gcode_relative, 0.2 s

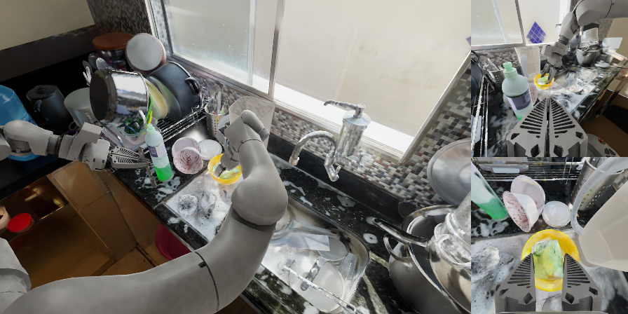R 610 89 184, 14 42 -90, 98 -17 7, 79. L 374 242 303, 69 -54 -47, -62 -79 0, 2. Camera 116 -378 930, 54 46 -71, 65 -76 0

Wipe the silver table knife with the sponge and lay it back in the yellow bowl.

T1 G91 G1 X-0.1 Y0.3 Z-0.7 A0.0 B0.0 C0.0 S69.7
T2 G91 G1 X0.0 Y0.0 Z0.0 A0.0 B0.0 C0.0 S0.0
